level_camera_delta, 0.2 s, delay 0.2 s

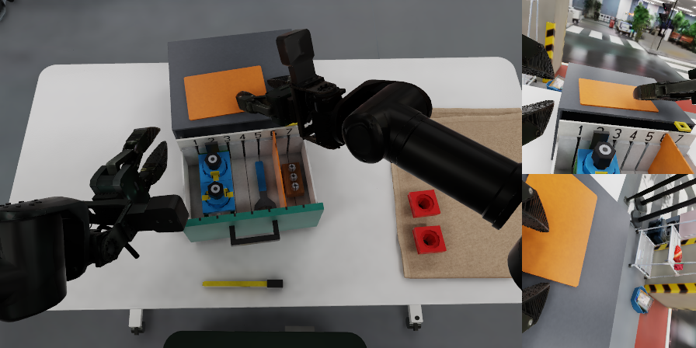R -18 707 489, -47 61 64, 85 14 51, 61. L -192 657 348, 22 42 88, 21 86 -46, 27. Camera 850, -1 92 39, 100 1 0

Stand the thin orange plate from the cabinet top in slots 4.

R501502499500500500499 L480528512529513511499
